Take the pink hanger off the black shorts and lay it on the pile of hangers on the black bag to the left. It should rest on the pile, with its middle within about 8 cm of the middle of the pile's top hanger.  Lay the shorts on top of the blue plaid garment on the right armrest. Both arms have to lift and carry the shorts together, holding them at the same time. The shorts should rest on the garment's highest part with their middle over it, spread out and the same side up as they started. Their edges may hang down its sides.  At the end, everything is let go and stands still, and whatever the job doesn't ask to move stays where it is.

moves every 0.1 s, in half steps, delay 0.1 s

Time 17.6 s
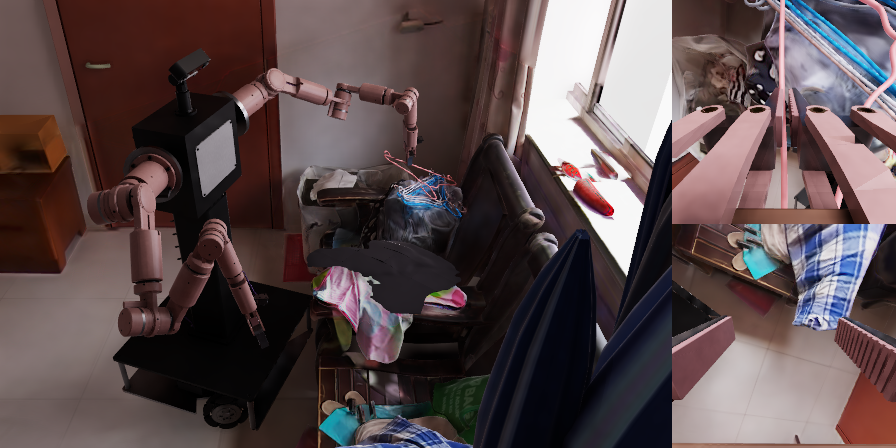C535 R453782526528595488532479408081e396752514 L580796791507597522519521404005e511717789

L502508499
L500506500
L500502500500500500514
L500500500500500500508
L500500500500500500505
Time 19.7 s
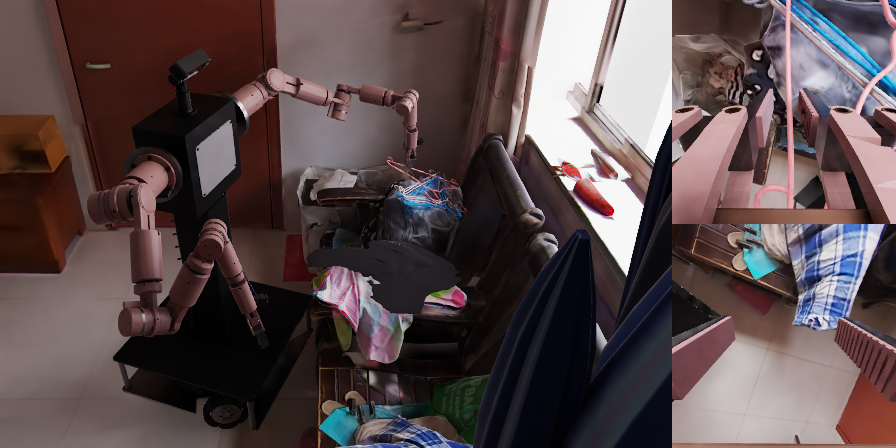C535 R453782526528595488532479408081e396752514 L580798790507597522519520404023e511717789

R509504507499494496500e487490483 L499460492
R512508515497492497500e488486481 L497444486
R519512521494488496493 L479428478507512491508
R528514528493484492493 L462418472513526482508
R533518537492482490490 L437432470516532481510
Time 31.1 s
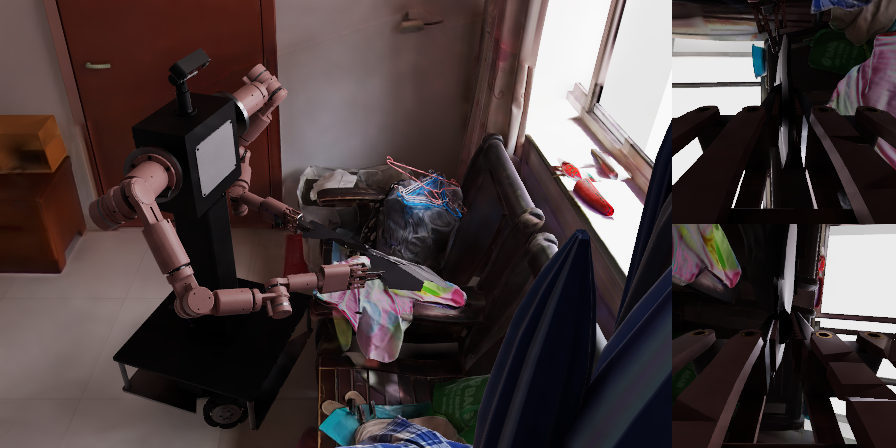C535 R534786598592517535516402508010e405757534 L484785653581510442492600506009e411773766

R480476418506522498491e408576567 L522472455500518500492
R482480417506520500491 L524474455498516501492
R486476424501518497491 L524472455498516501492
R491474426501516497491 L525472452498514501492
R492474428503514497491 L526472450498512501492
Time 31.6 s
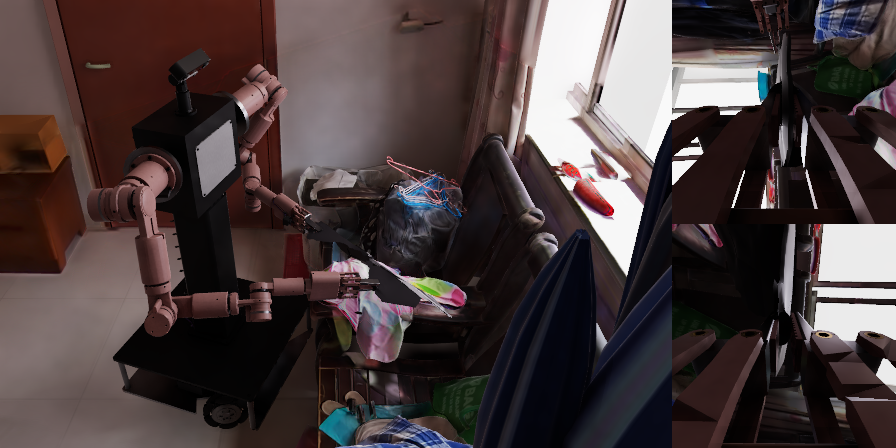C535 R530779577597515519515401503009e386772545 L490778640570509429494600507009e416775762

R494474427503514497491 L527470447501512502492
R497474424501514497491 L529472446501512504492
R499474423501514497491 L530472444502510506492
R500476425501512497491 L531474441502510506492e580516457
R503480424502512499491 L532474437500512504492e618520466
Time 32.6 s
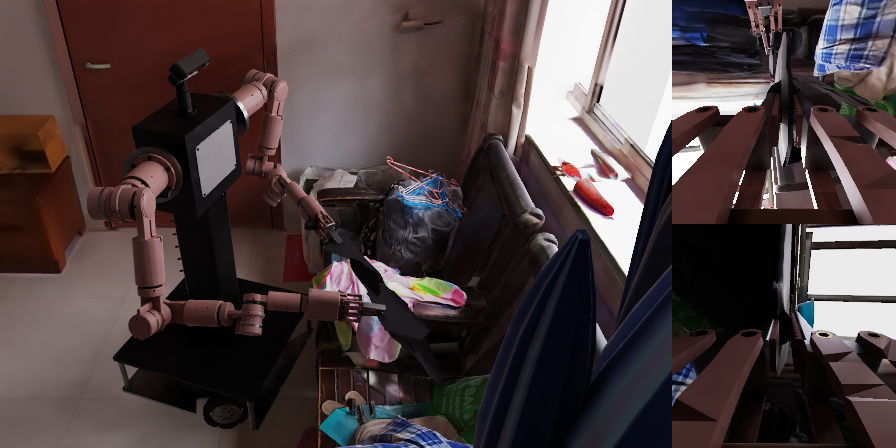C535 R532769537599511498511401500009e385771540 L505768608551518416490598515009e446775737

R526500433500506500491 L543494439504504500492
R530502433500506500491 L545498438505506502492e579462455
R531502435500506500491 L545498438505506502492e582456456
R531502435500506500491 L548496441505504502492
R532506439 L545500444505504502492
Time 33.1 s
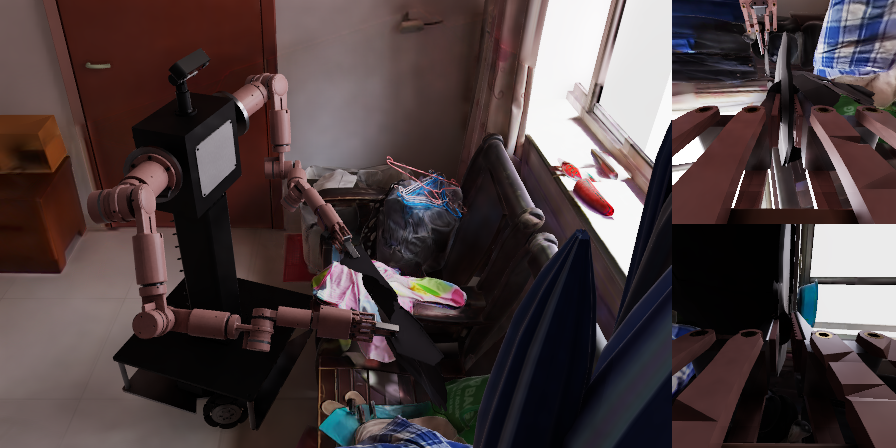C535 R539769519599511492511401499009e392761525 L517769591546524415489597521009e465765724

R533506440500504500491 L543504445505502502492
R531508439496504500491 L539518451506502504492
R529524457 L533526458506502504492e534446459
R525526465 L529528468507500502492e526454467
R521520475 L523522476506500500492
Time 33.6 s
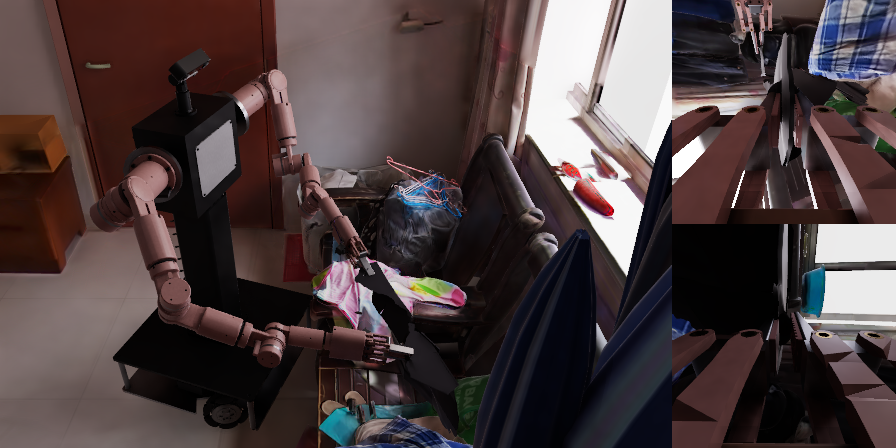C535 R547775506599512489511401497009e404738511 L527773578543530415486595526009e474752713

R514514486 L513518484
R508508493 L510510492
R502504495 L505504496e512490498
Le513494501
hold
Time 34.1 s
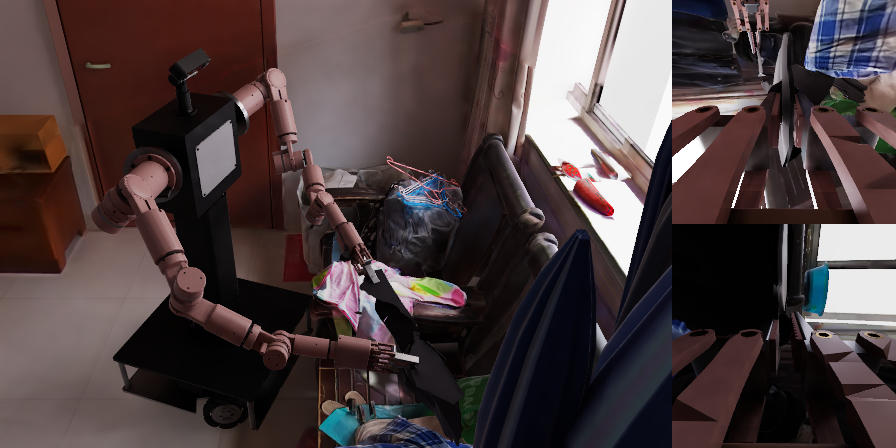C535 R549778503599511489511401498009e410735514 L529777574543532415485595528009e475746708

hold
hold
hold
L501500502501500502522
L501500502500500500522
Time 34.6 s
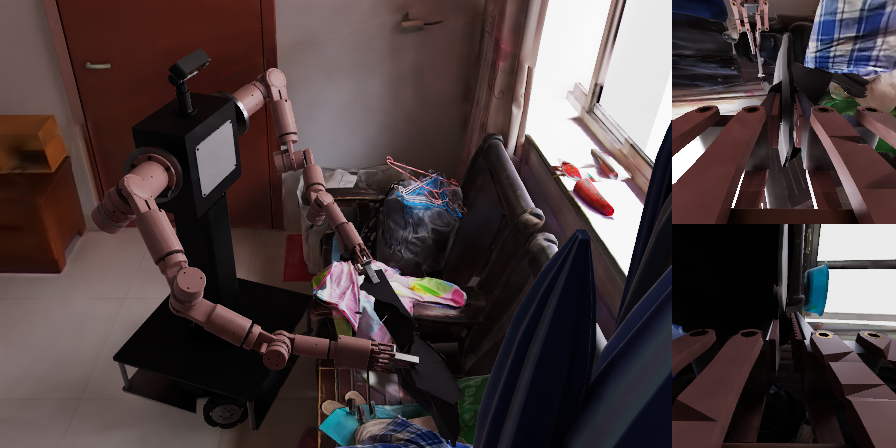C535 R549778502599511489511401498009e410735514 L529777574543532415485595529011e475746708

L502500499500500500516
hold
hold
hold
hold
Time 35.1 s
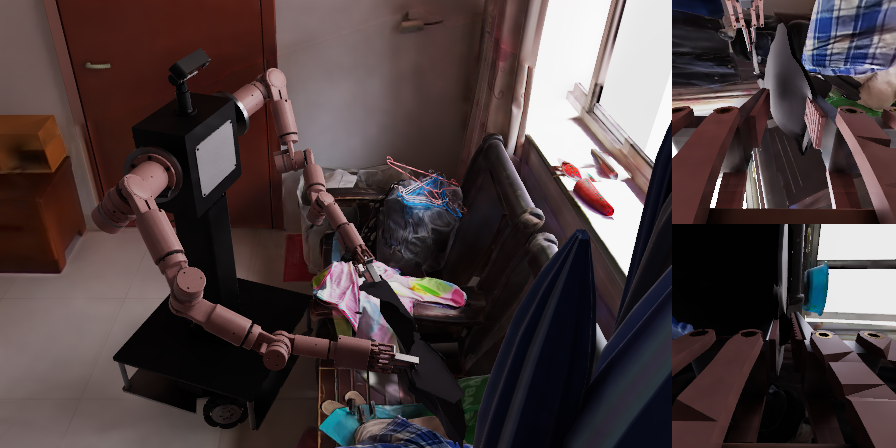C535 R549778502599511489511401499009e410735513 L530778575543533416485594530029e476747709

R500498489500504500491 L497498508500500500482
R500496478 L494496513500500500482
R498496460500508500491 L483490528500500500512
R496492444498512501491 L476484545500500500522
R491496437499514503491 L468480561501502502517e534536566
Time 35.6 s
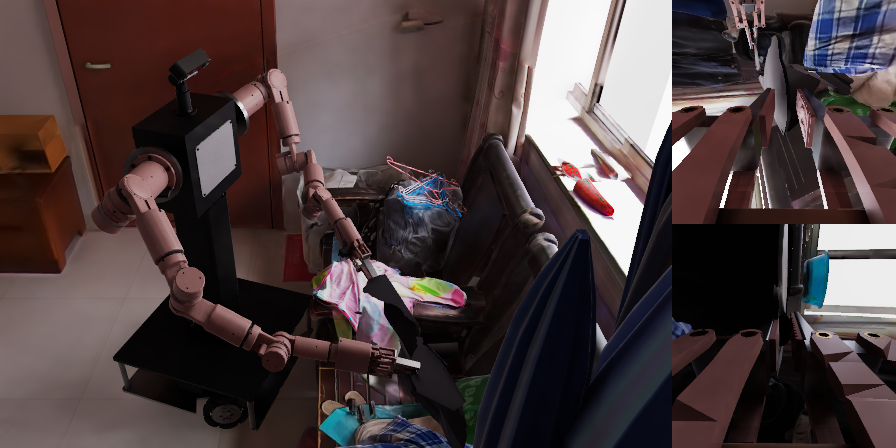C535 R549777495598511484511401498009e410735513 L528775580543532416485595529026e478751714

R491494435501514502491 L463472572501502502505e531534570
R490496440501512502491 L463468572500500500505
R488498440499514503491 L463468567
R487498443501514502491 L471474547
R486500445503514501491 L483486530
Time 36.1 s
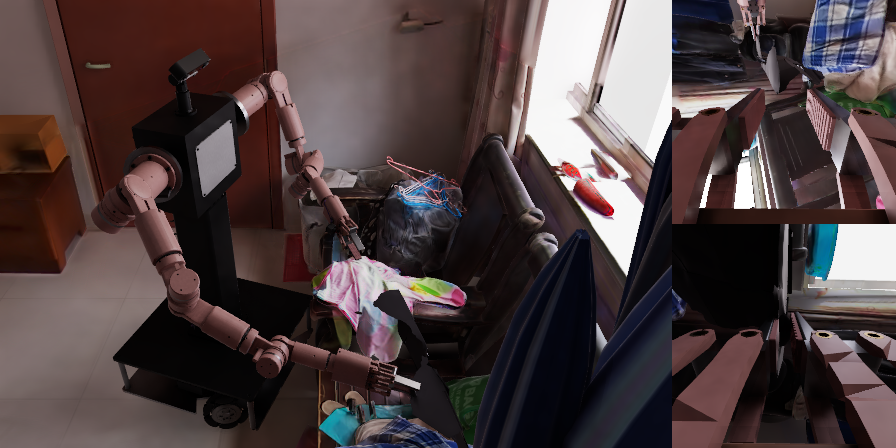C535 R547775478595513471512401497009e410735513 L519766597543532416485595529038e483759729

R482502447501516502491 L492494514e479516506
R480504448501518504491 Le473516497
R475516445504522505491
R471524447504524505491
R469530463506524504491e498582569
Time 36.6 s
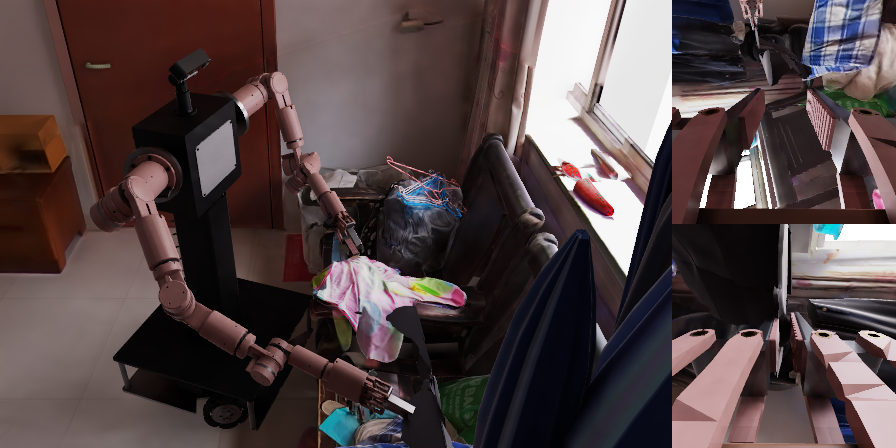C535 R541776462587516454515401494009e408742516 L517765600543533416485594529038e480762731

R479522484505514502491e498564558 Le484508497
R471530479508518503491 Le479510495
R463532488503518503491
R456548504506516500491
R458548507503514503491
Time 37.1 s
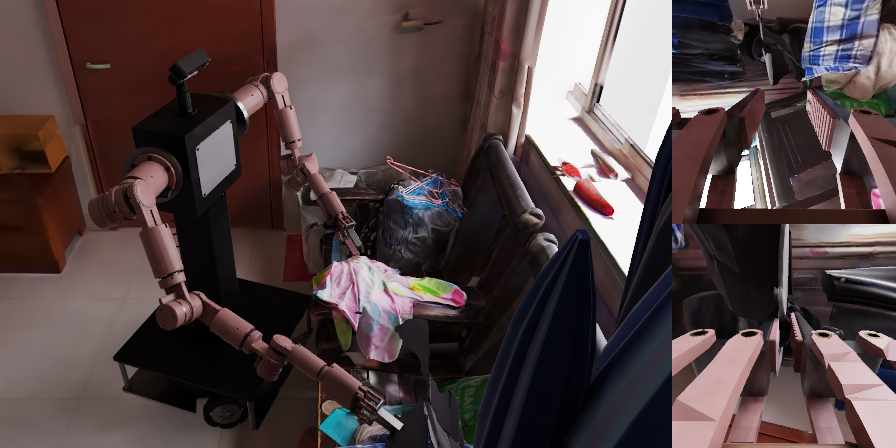C535 R533784458578521441517402489009e408757533 L517766600543533416485594530038e478763731

R455550511503514503491
R453550511503514501491
R456550512503514501491 Le482508496
R458548514503514501491e492518541 Le482508496
R461546515501514502491e495516543
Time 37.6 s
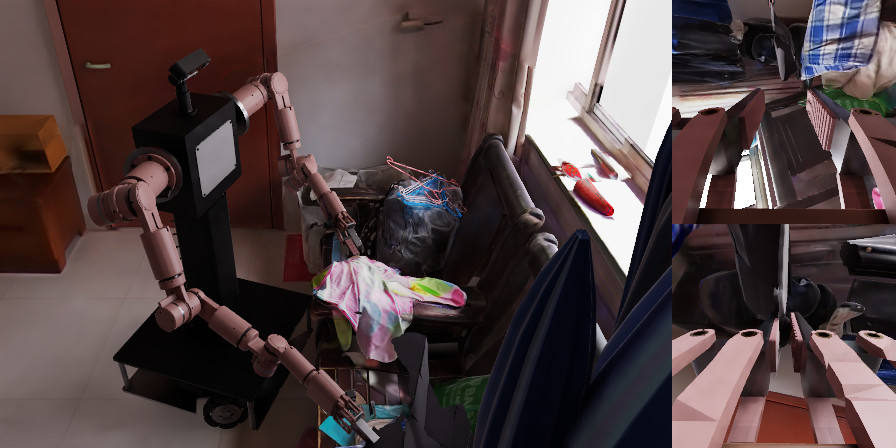C535 R520796460569523431516403484009e405765544 L517766600543533416485594530038e476763730

R461544517501510502491
R465538520501508502491
R464536522501508502491
R466534528500506500491
R466534528500506500491
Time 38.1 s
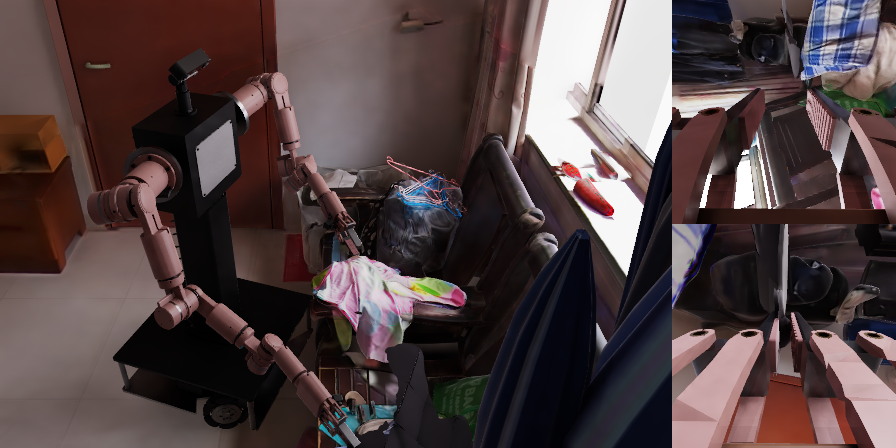C535 R510807464561524425515403482009e401769552 L517766601543533416485594530038e476764730

R468532529500506500491 Le486506497
R473530530500506500491 Le486506497
R476530528501506502491e494506530
R483532523501506502491e503500525
R488534519502506499491
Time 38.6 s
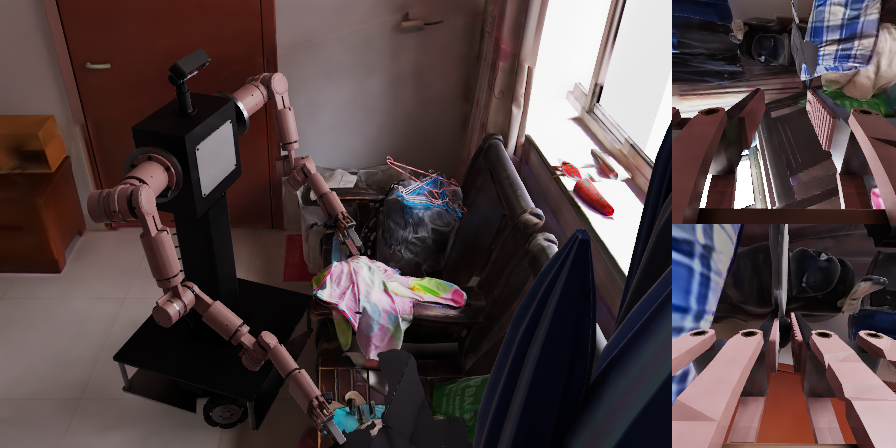C535 R502815472557524421515403481009e398771558 L517766600543533416485594530038e474764730

R494532517
R496532517501500504491
R497532514
R497530510503502501491
R501526508
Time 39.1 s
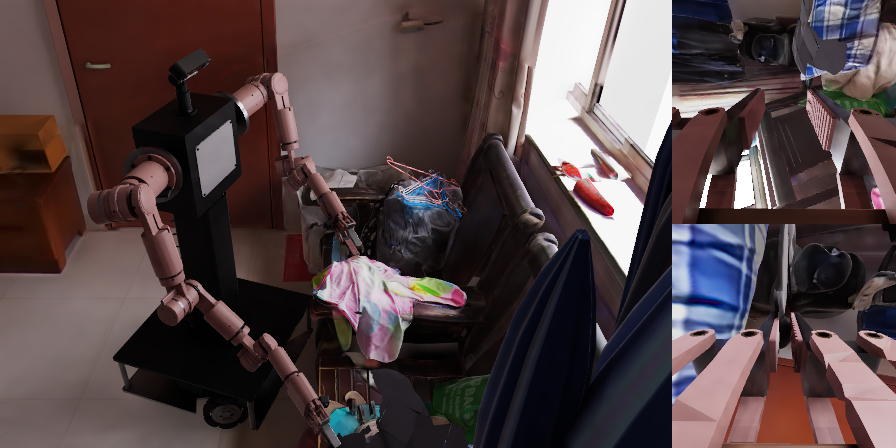C535 R500825476554526420515403479009e400770559 L517766600543533416485594530038e474764730

R500524506503500501491
R500518504
R501510502
R500504500
hold
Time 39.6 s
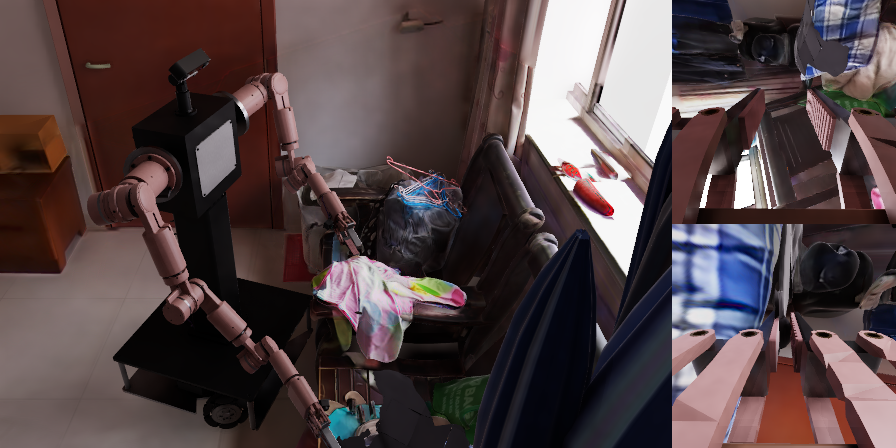C535 R500829477554527420515404477009e404768557 L517766600543533416485594530038e474764730

hold
hold
hold
R501500502501500502515
R500502500501500502515
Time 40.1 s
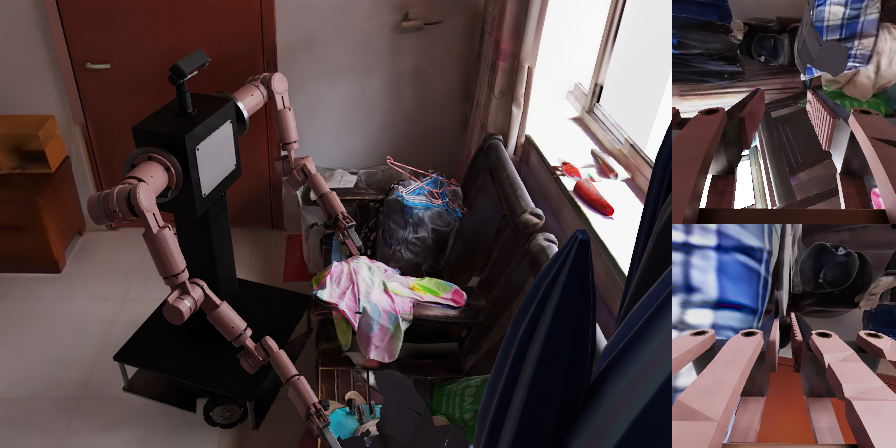C535 R500828477554527420515404478010e404768557 L517766600543533416485594530038e474764730

R500500500500500500513
hold
hold
hold
hold
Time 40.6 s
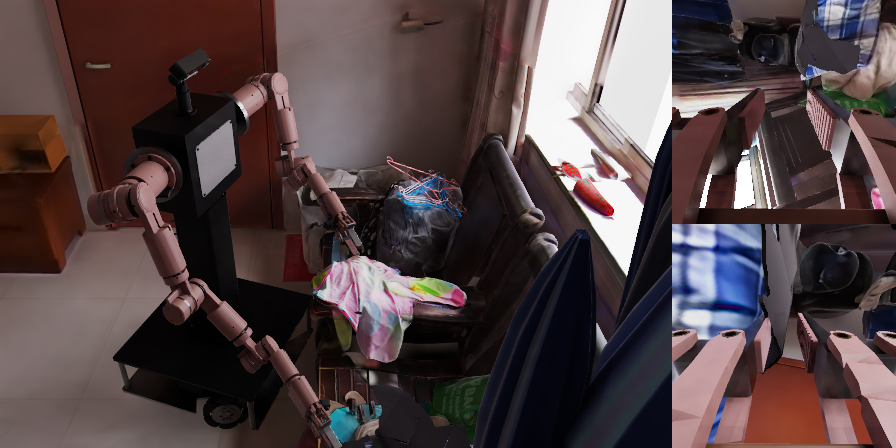C535 R500828477554527420515404477023e403768558 L517766600543533416485594530038e474764730

R495498508500500500492
R489496517500500500492
R476490533500500500507
R468484546500500500512
R461480555500502500509
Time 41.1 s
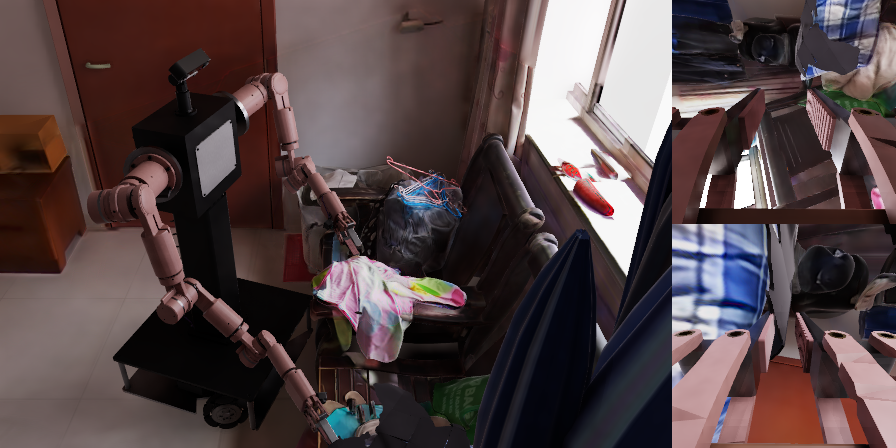C535 R497826482554527420516404479022e397771563 L517766600543533416485594530038e474764730

R458474559
R463464555
R465454549
R475464535
R482478522e489488555
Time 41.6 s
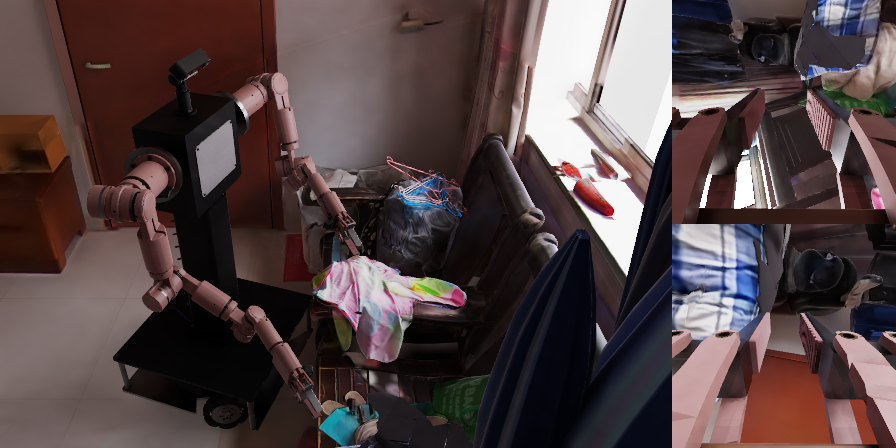C535 R488816496554527420516404478027e384774580 L517766600543533416485594530038e474764730

R493490509e498490539
R494500502
hold
hold
hold
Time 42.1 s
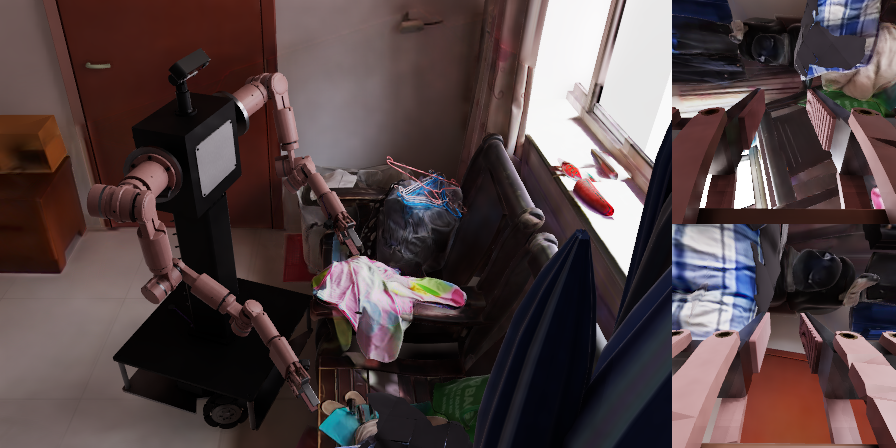C535 R486814498553527420516404478027e383773587 L517766600543533416485594530038e474764730

hold
hold
hold
hold
hold
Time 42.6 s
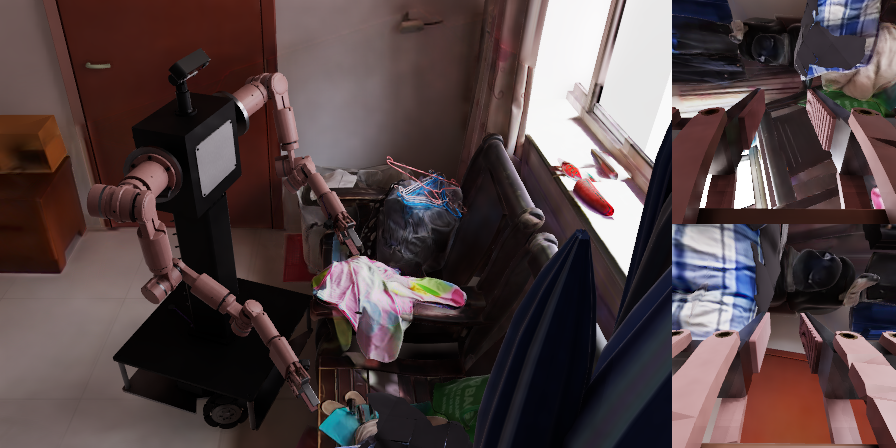C535 R486814498553527420516404478027e383773587 L517766600543533416485594530038e474764730

hold
hold
hold
hold
hold
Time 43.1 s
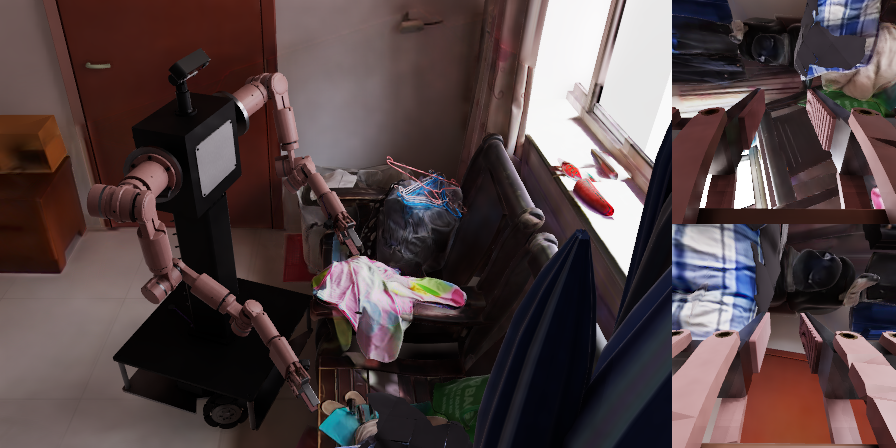C535 R486814498553527420516404478027e383773587 L517766600543533416485594530038e474764730

done
